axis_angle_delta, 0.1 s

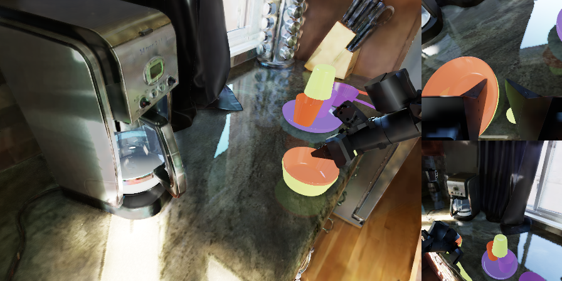R 296 29 52, 71 14 -69, -3 -97 -23, 25. Camera 188 545 427, 52 -60 -60, -75 -66 2

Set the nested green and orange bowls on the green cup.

position: 0.0 0.1 -0.4; rotation: -0.21 0.07 -0.97 0.3; gripper: 2.6
